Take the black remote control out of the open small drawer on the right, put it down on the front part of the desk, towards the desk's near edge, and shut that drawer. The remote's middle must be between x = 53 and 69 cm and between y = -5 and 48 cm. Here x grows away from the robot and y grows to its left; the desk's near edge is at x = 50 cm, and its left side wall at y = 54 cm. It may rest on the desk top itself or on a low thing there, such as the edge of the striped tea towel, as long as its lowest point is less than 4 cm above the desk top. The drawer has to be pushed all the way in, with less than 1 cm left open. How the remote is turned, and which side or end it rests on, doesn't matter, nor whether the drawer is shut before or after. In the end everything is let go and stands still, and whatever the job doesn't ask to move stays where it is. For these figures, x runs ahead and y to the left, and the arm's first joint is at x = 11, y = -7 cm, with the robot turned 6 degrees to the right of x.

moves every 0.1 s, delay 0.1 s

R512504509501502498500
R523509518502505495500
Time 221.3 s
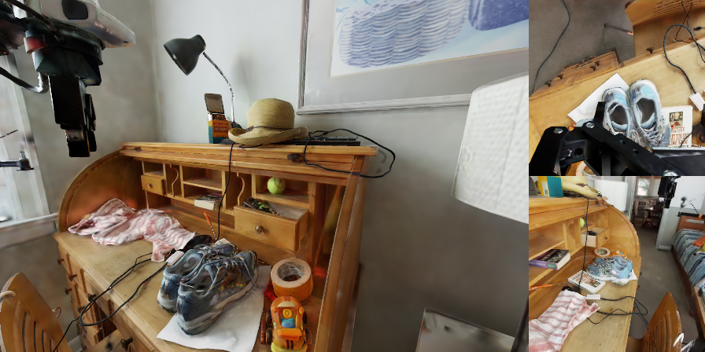C511 R427510325497600501439497580087e325433265

R526510520502505495500
R532513526502507494500
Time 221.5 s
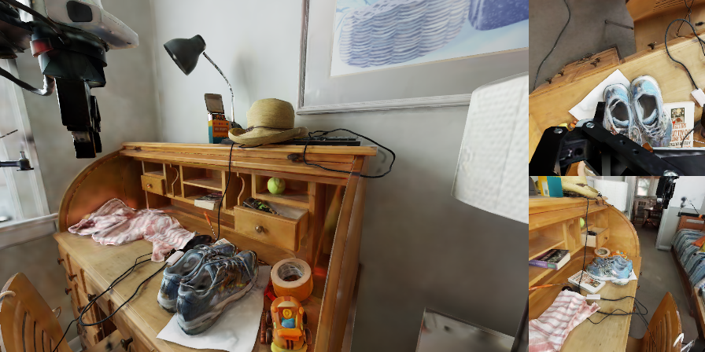C511 R429511327499600502441497580087e326433266

R535513530503508493500
R540512534504509492500
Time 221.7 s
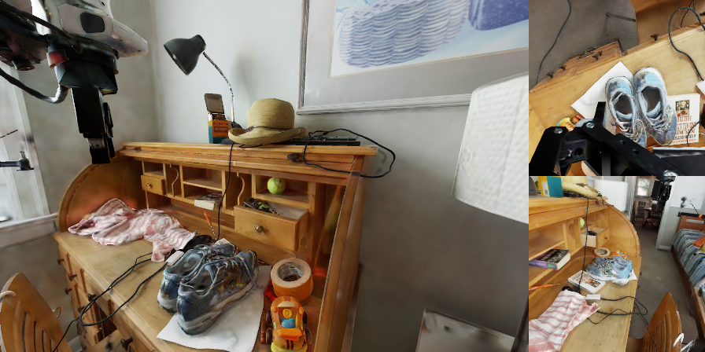C511 R433513329502600503443498582087e329432268

R531507527503507494500
R532507528503507494500
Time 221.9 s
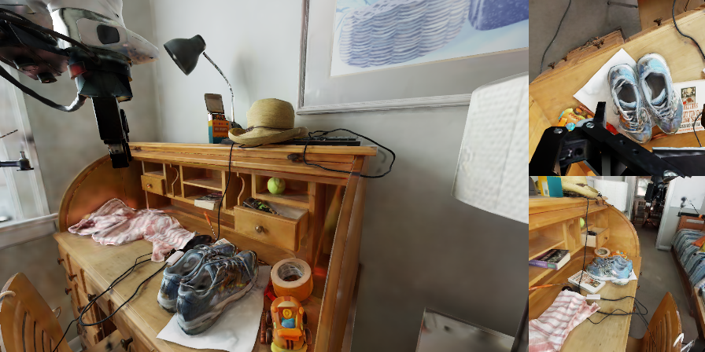C511 R438516333506600504446500584087e331432270

R534508530504507493500
R539509534504508492500
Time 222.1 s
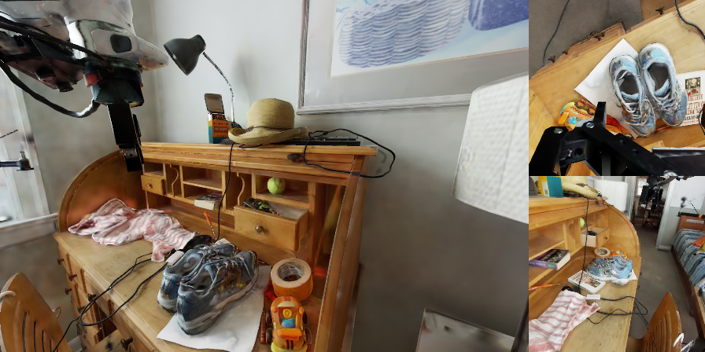C511 R442517336509600505448500585087e334431273

R530507528503507494500
R532508529503507495500
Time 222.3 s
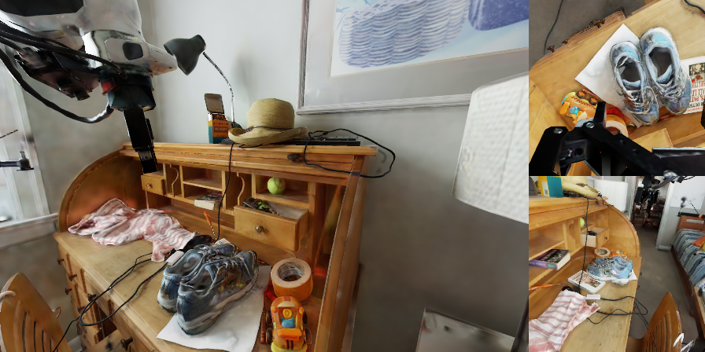C511 R447519340513599506451501587087e337431275

R535509531504508494500
R540510534504509492500
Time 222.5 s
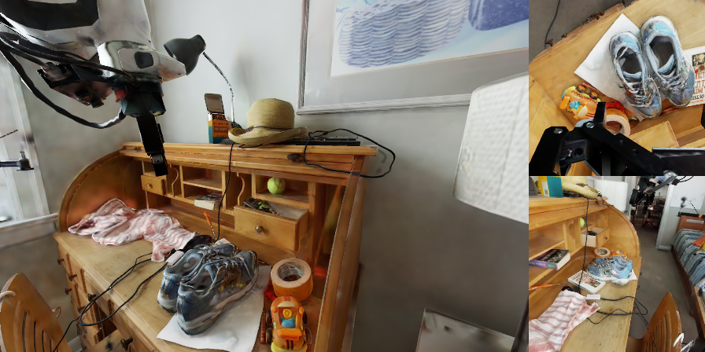C511 R451520343515599506453501588087e340431278

R532508527503507494500
R533509528503507494500
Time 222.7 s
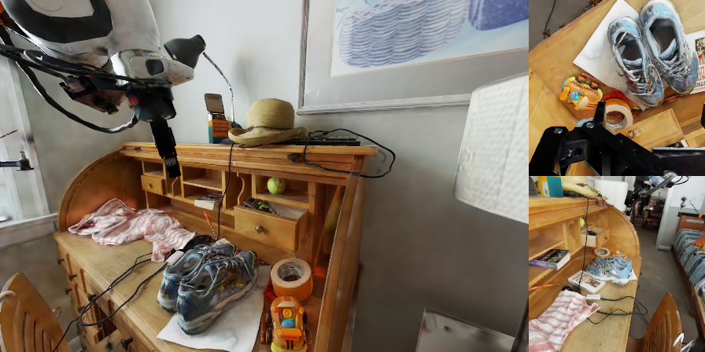C511 R454522346518598507456501590087e342431280

R536508529503507493500
R541509532504508491500
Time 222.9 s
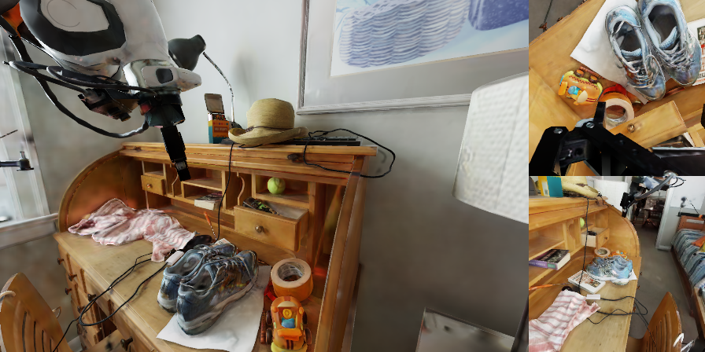C511 R458524349520598508459501591087e345432283

R532507526502506493500
R534509526502506493500
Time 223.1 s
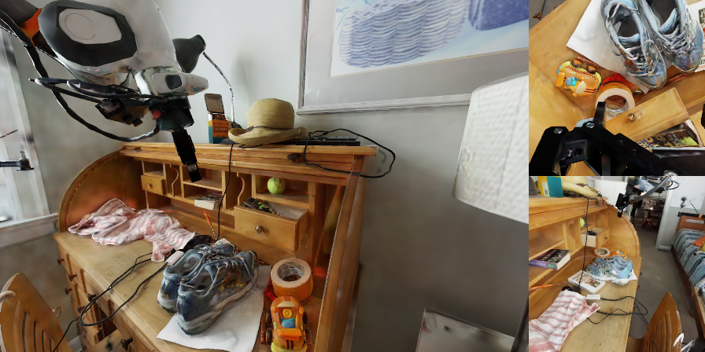C511 R464525354525596510463500593087e349433287

R537509527502507492500
R540508529502508491500
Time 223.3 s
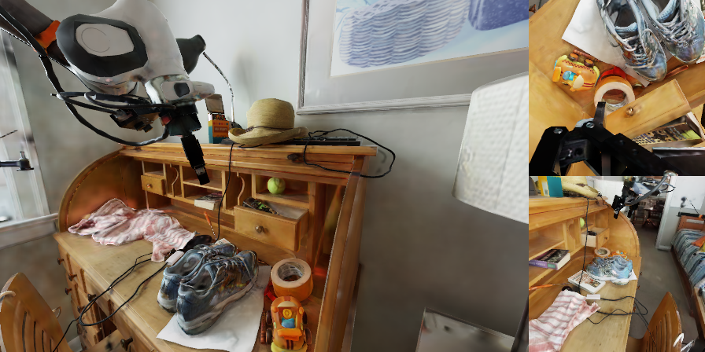C511 R467527357527596510465500594087e352434290

R534507524501506493500
R531507523501505493500
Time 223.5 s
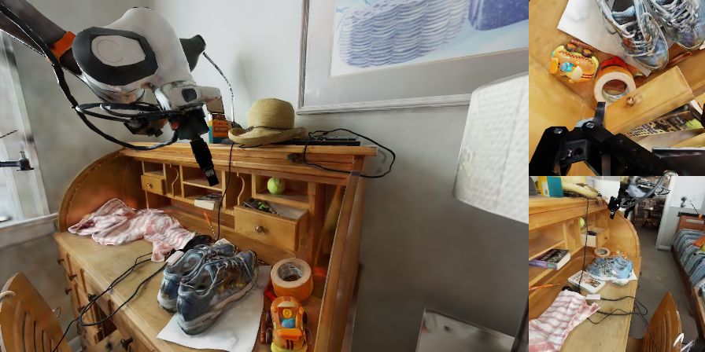C511 R472529360531595510469500595087e355435293

R529505520501505494500
R527503519501505494500
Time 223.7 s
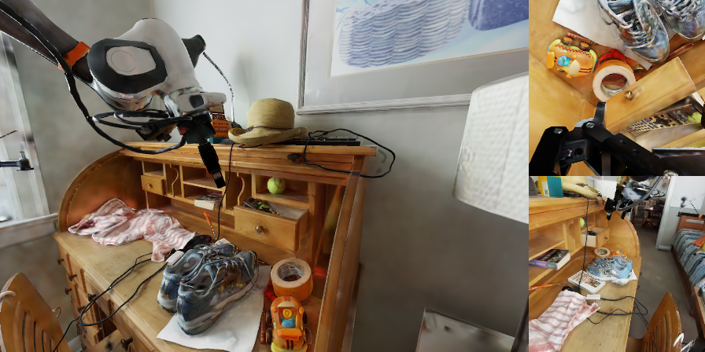C511 R475530363533594510471500596087e358436295

R524502517501504494500
R521501515501503495500
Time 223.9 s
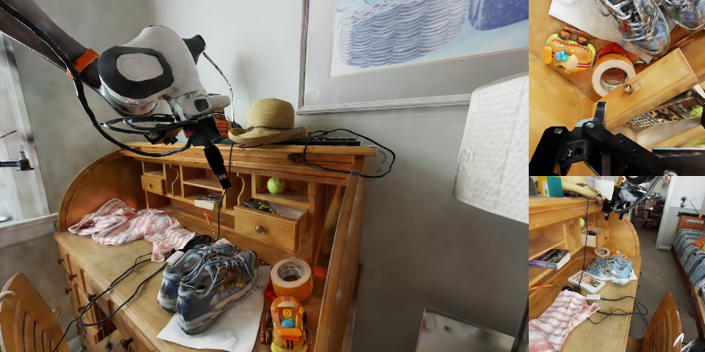C511 R478531365535593510473500596087e360437297

R518500513501503495500
R517500511501503496500
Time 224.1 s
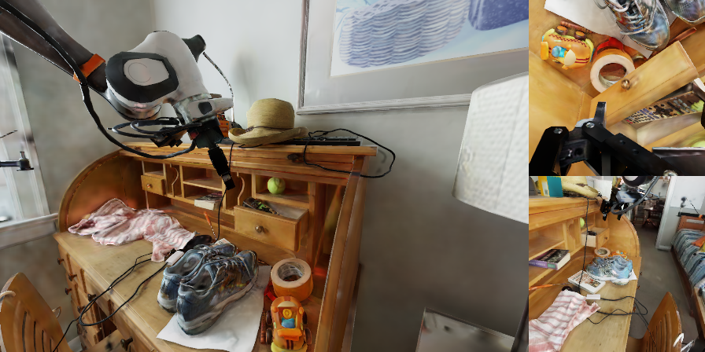C511 R480532367536593510474500597087e361438299

R516499510501502496500
R515499509500502496500
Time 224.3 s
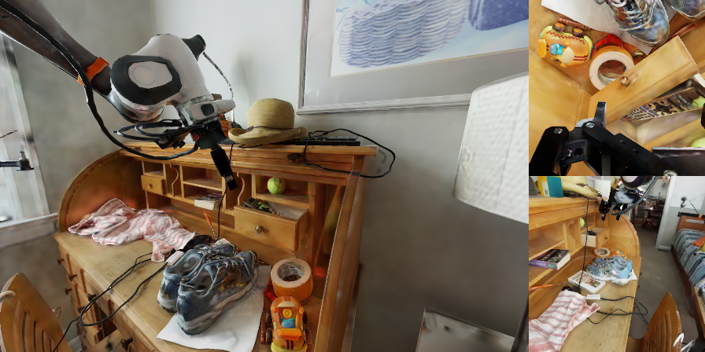C511 R482533368537592510475500597087e362439300

R515500509500502496500
R512499508500502496500
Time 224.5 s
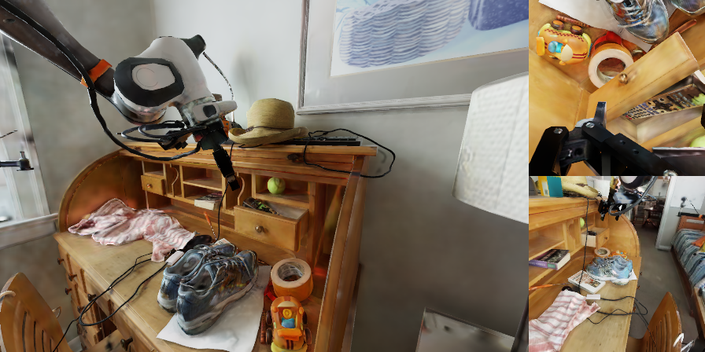C511 R483533369538592510476500597087e363439301

R510498506500501496500
R509497504500501497500
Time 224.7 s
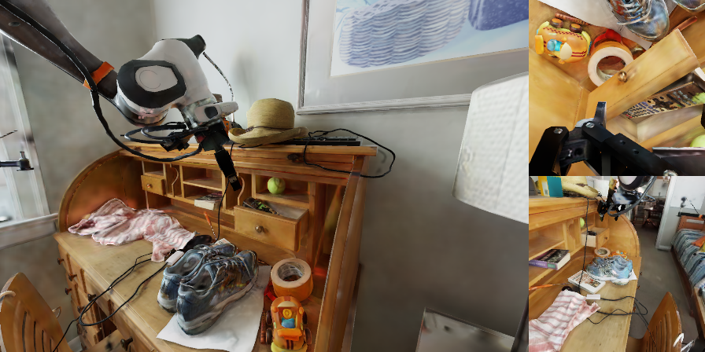C511 R483533369538592510476500597087e364440301

R508496503500501497500
R507496503
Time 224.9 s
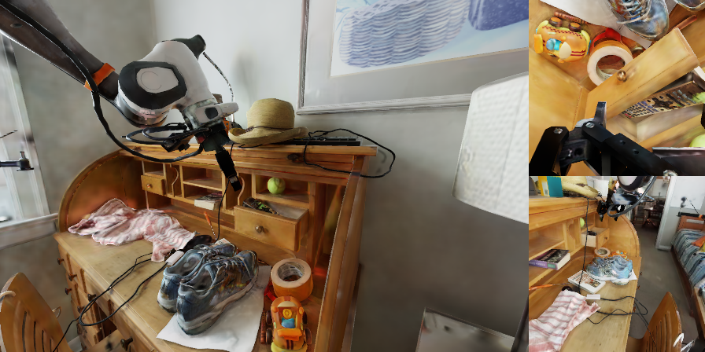C511 R484534370539592510477500597087e364440302

R507496502
R506498502
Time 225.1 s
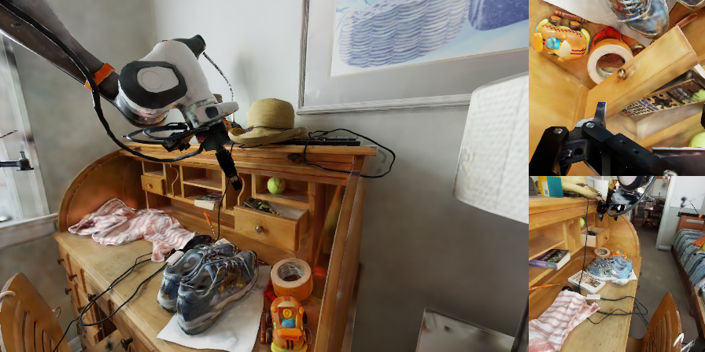C511 R484533370539591510477500597087e364440302

R504499501
R503500500
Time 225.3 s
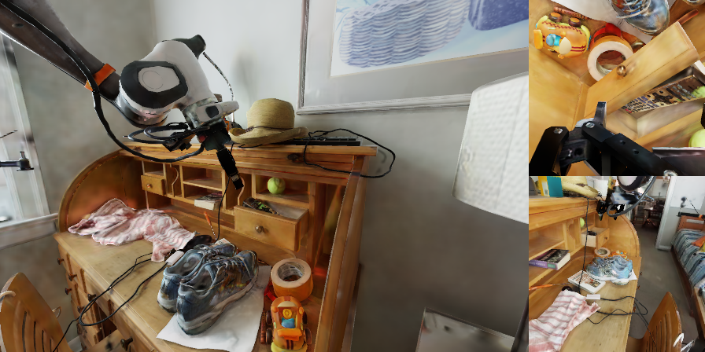C511 R485533370540591509477500597087e364440302

hold
hold
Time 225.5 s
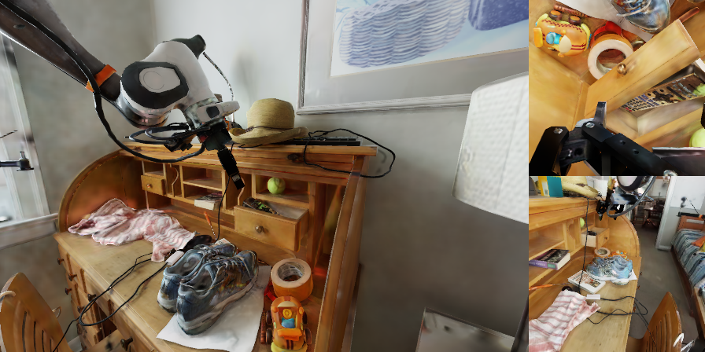C511 R486533370541591509477500597087e364440302

hold
hold
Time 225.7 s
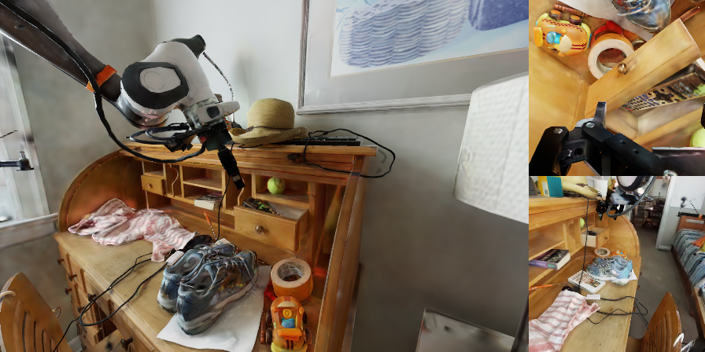C511 R486533370541591509478500597087e364440302

hold
R503507504501499492500
R507514508502499484500
R507524511503498479500
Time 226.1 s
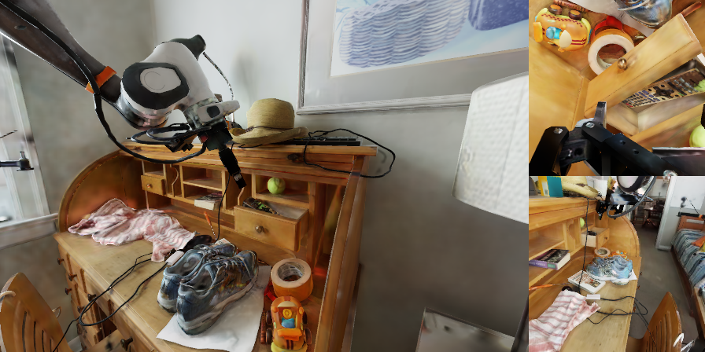C511 R487532371543590509477501597087e365440302

R504531512504498477500
R506533518505498479500
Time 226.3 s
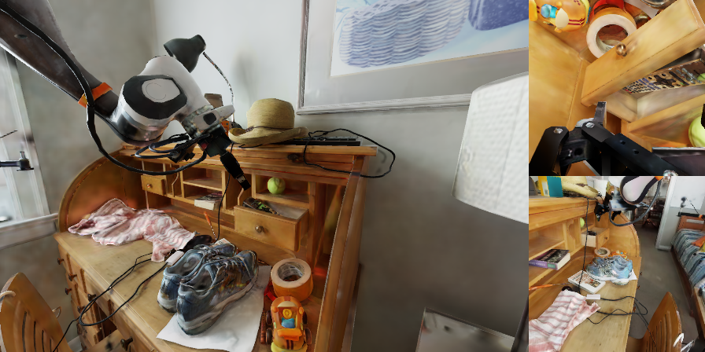C511 R490534373554584510477503597087e365441304

R511531523505498480500
R516524531504499487500
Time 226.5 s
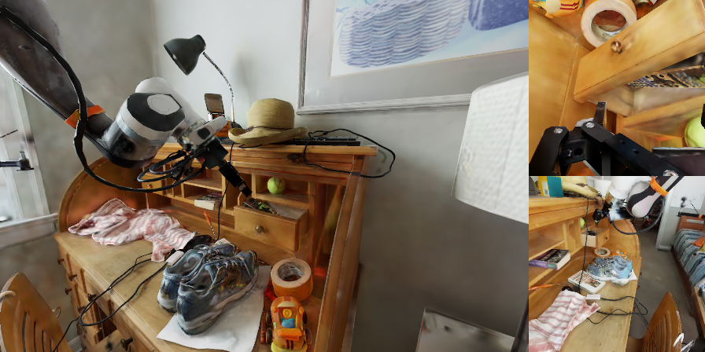C511 R491540376566574513476504597087e366443309

R522518537502500493500
R524514537501500496500
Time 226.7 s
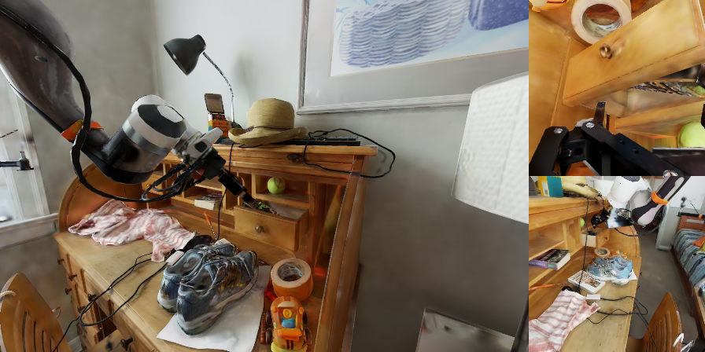C511 R492544379570570515475504597087e366447315

R522514532
R515518521
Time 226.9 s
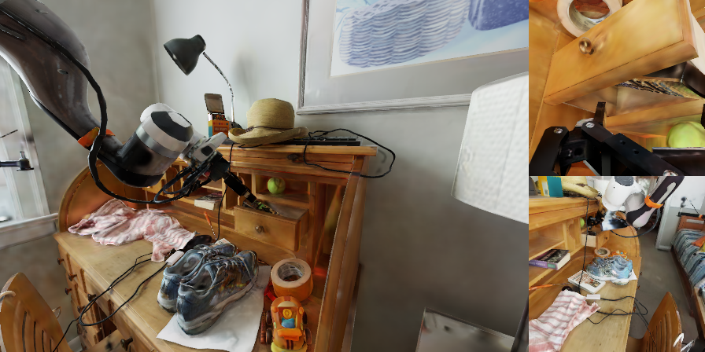C511 R494546385572568515474505596087e368450320

R508521514
R501515504503505503500
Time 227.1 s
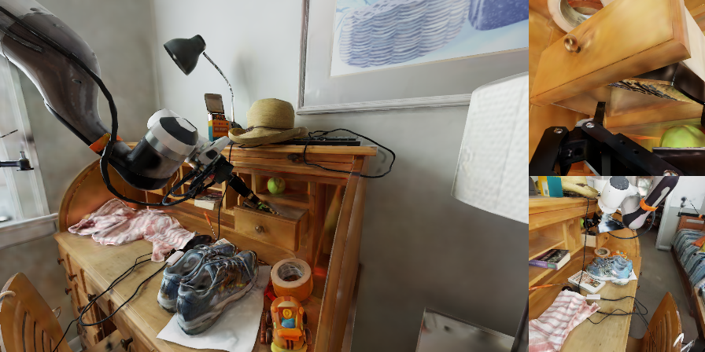C511 R496548388572568515474506596087e369453323

R497508496503508505500
R492500490504513508493
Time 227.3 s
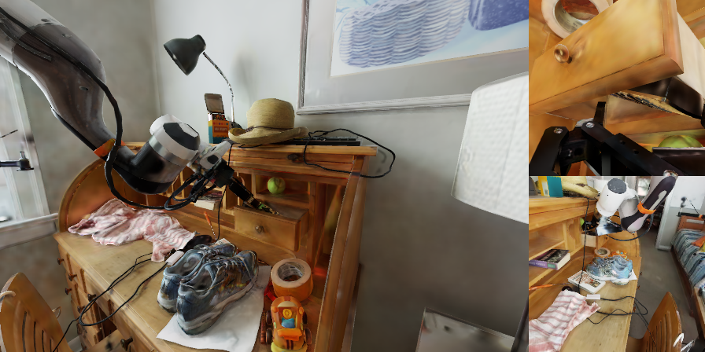C511 R496551389572568515475505597087e370455325

R489497487504515510493
R487496487503514510500
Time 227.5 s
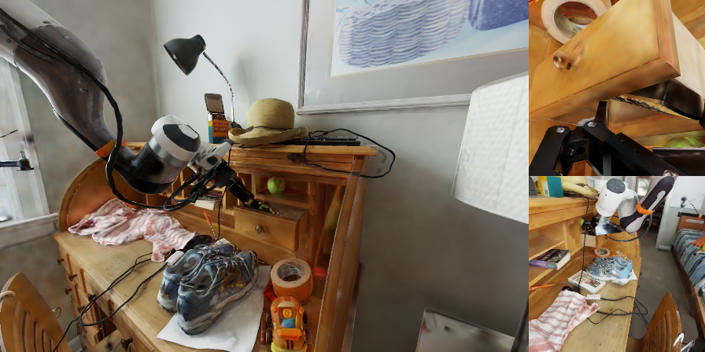C511 R496551389571569513480502598083e370455325

R485495486502513510495
R484495485501513511495
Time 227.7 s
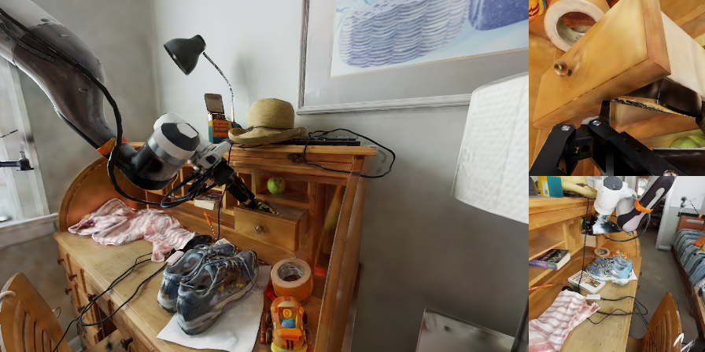C511 R495551389570571510486499599080e370454324

R483497485501513512500
R484497486501510511500
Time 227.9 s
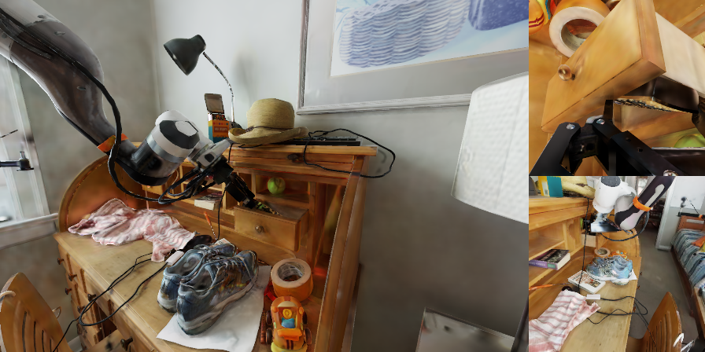C511 R494551388568573506494497600075e369453323

R484498487502512512494
R484499487502515514494
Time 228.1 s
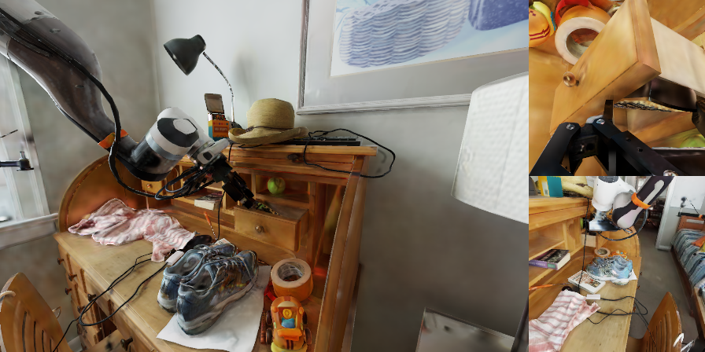C511 R492550388566575504499495600074e369452322

R486500488501512512500
R489499491500507509500
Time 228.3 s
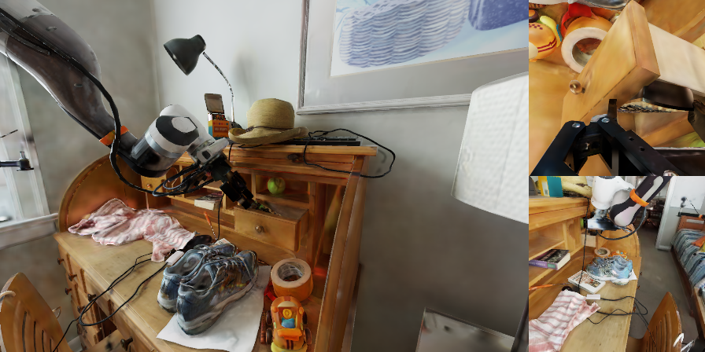C511 R491550387562578501507494600069e368451321

R491499492500503507500
R493500491499502506500
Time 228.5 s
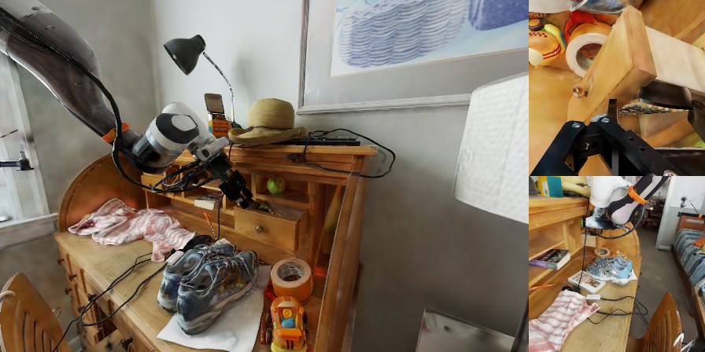C511 R490550387561579499510493599069e368451321

R493500491499501506500
R493499492499501505500
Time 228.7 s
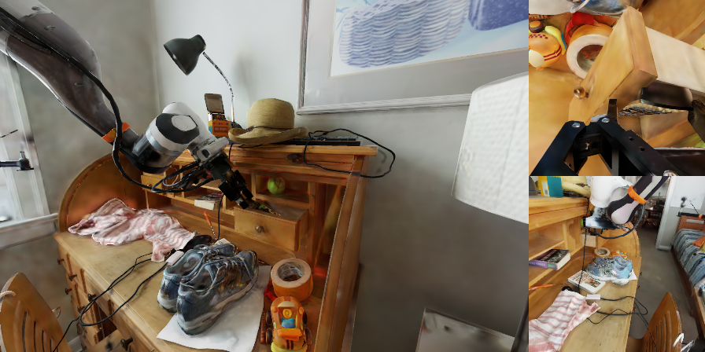C511 R490550386560580499511493599069e369451321

R494498494499500504500
R495498495499500503500
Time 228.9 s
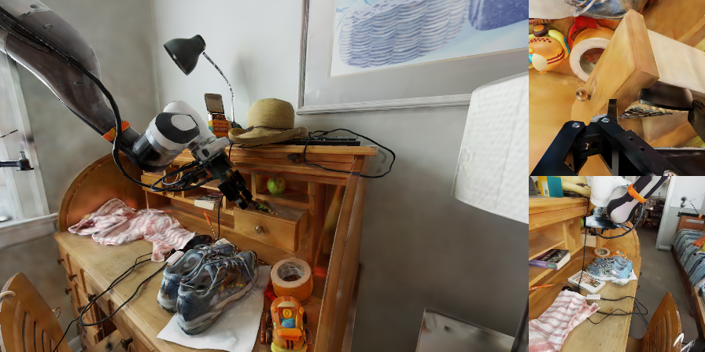C511 R489550386558581498512494599069e369451320

R496499496
R497501497
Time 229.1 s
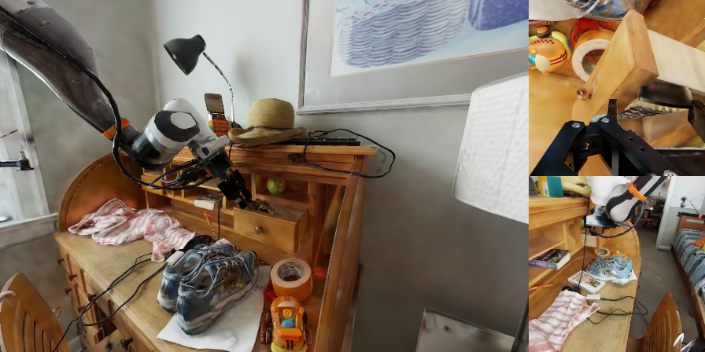C511 R489550385557582498512494599069e369450319

R498502498
R498503499
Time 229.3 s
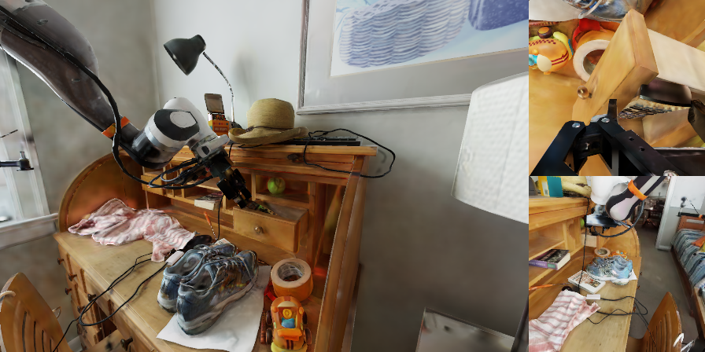C511 R489549385557582498512495599069e369450319

R498503499
R498503499
R499502499
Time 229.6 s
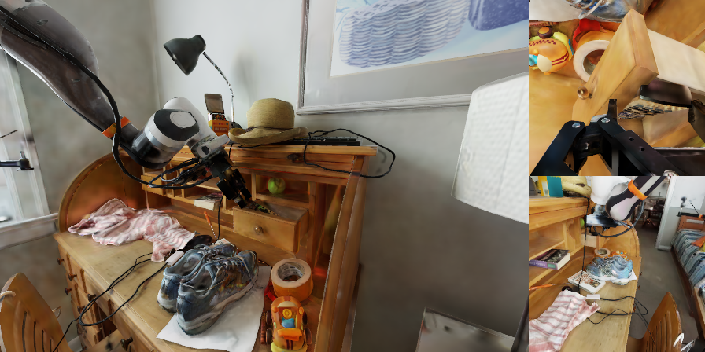C511 R489550385557582498512495599069e369450319

hold
hold
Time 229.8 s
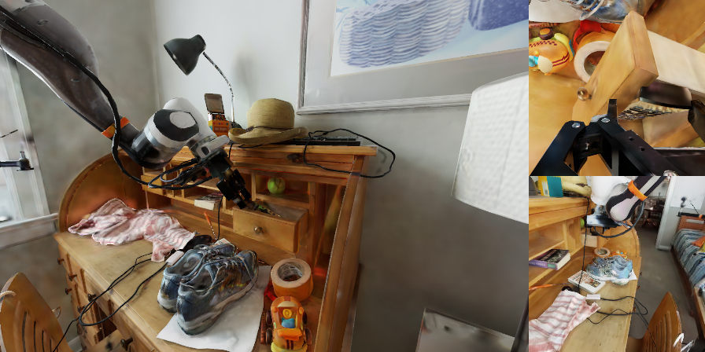C511 R488550385557582498512495599069e369450319

hold
hold
R500500501500500500489
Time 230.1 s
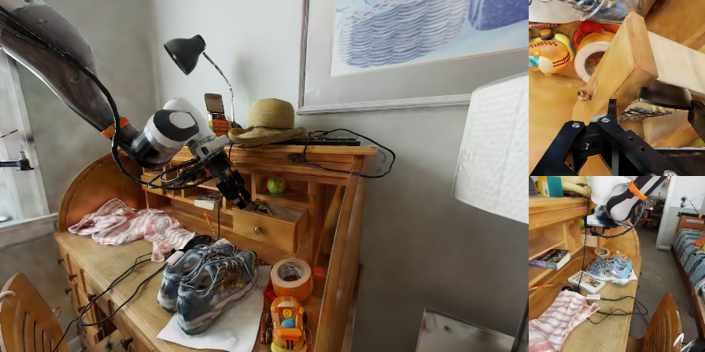C511 R488550385556583497512495599069e369450319

R500499503500500500489
R500499502500500500460
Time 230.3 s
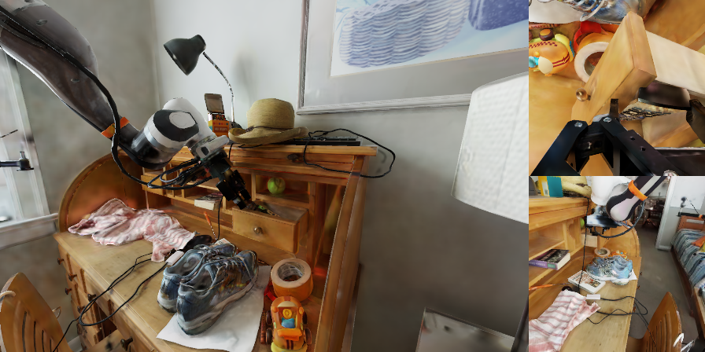C511 R488550385556583498512495599062e369450319

R501499501500500499460
R501499500500500499460
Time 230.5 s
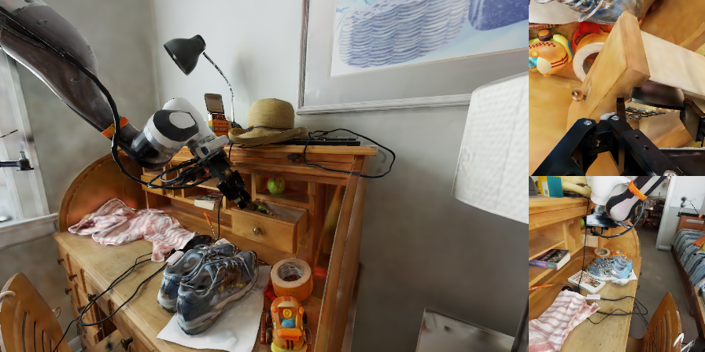C511 R488550386556583498511494599053e368450319

R502500497499501500460
R502500498499501500460
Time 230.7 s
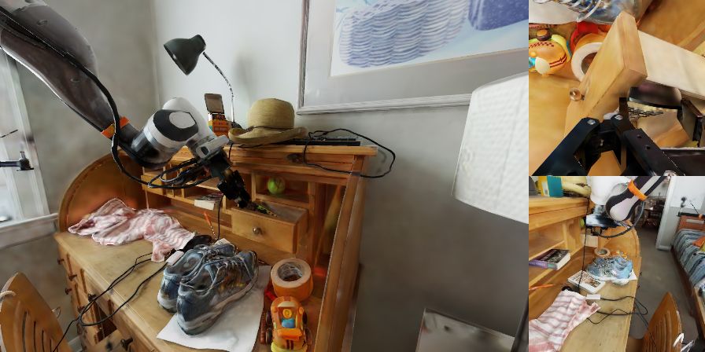C511 R488550386556583499511494599051e368450319

R501500498499501500460
R502500498
